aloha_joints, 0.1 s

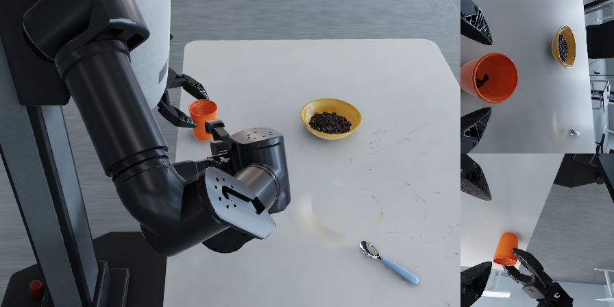R joints -42 -47 84 -107 63 -41 7, 168 45 91, -27 79 -55, -18 52 84, 92. L joints 43 68 -49 -116 24 -29 44, 150 216 58, 80 -26 -54, -31 -95 0, 92. Camera 198 -942 943, 1 76 -66, 100 -1 0
[0.749, 1.183, -0.847, -2.018, 0.412, -0.512, 0.769, 1.00, -0.741, -0.826, 1.463, -1.864, 1.092, -0.711, 0.131, 0.99]

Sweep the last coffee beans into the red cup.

[0.796, 1.344, -0.839, -2.223, 0.477, -0.433, 0.856, 1.00, -0.741, -0.826, 1.463, -1.864, 1.092, -0.711, 0.131, 1.00]
